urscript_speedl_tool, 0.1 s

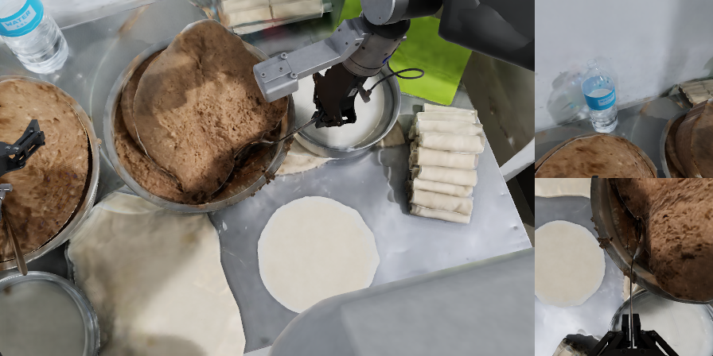R 78 790 328, -25 95 -19, -35 9 93, 3. L -336 685 268, -1 59 81, 100 -1 2, 70. Camera 951, 0 96 29, 100 0 0

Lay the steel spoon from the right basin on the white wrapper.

speedl(in_tool([0.023, -0.034, -0.122, -0.01, -0.02, 0.00]), a=5) # right
rq_move(255) # right
speedl(in_tool([0.000, 0.000, 0.000, 0.00, 0.00, 0.00]), a=5) # left
rq_move(0) # left
